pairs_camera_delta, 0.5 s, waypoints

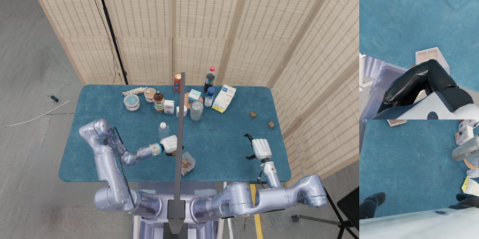R 358 146 1161, -53 10 84, -7 -100 7, 102, tips -16 72 136, -21 161 137, -27 79 86, -39 82 70, -56 79 65. L -27 185 1207, 15 68 72, 89 -41 19, 32, tips 9 97 113, 28 126 139, 30 80 88, 41 82 68, 57 79 64. Camera 1289, 2 -50 -87

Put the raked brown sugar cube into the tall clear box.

L: position x=+44 y=+22 z=-7 rotation rx=+1.7 ry=+11.1 rz=+20.7 grip=-32 thumb thumb_x=+0 thumb_y=+0 thumb_z=+0 index index_x=+0 index_y=+0 index_z=+0
